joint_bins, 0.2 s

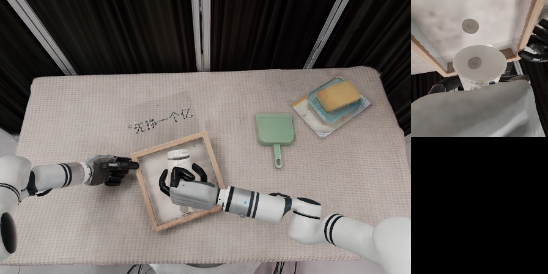R joints 59 -104 13 -57 -123 54 -63, 424 74 150, 77 32 -55, -23 95 22, 62, tips 7 84 131, 0 137 147, -7 86 89, -22 89 75, -39 89 66. L joints -69 -89 40 -41 115 48 -182, 459 203 74, 4 -100 -9, 29 9 -95, 43, tips -30 91 123, -21 128 146, -5 80 81, 14 85 86, 29 89 67. Camera 212 4 871, 39 1 -92, 0 -100 -1

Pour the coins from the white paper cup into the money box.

122 118 130 133 123 133 107 143 128 128 128 128 128 128 128 128 128 128 128 128 128 128 128 128 128 128 128 128 128 128 0 128 128 128 128 128 128 128 128 128 128 128 128 128 128 128
